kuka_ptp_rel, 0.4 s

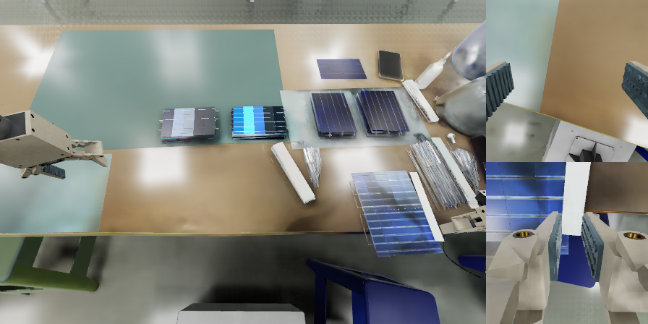R joints 77 64 79 101 -17 23 -15, 475 -479 53, 0 0 -100, 6 -100 0, 15. L joints -82 65 37 -113 -111 64 -92, 580 338 134, 16 6 -98, 34 -94 0, 76. Base. Head 0 62. Camera 382 0 542, 47 0 -88, 0 -100 1

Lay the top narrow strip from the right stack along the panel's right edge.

R: PTP_REL {A1 -2.23, A2 0.42, A3 1.30, A4 -3.54, A5 1.44, A6 1.60, A7 0.09}
R: GRIP(28.1)
